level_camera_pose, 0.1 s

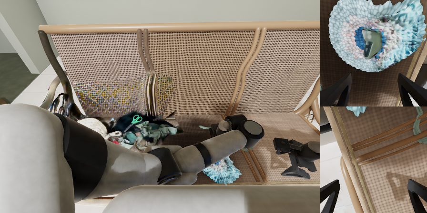R 476 607 277, -29 95 8, 28 0 96, 89. L 237 592 345, 1 100 0, 17 0 -99, 61. Base. Camera 720, -1 71 70, 100 1 0
R619652319471595508528500596089 L559648336501600500517500401061 B500500500

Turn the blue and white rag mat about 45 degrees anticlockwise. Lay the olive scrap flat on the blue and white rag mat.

done
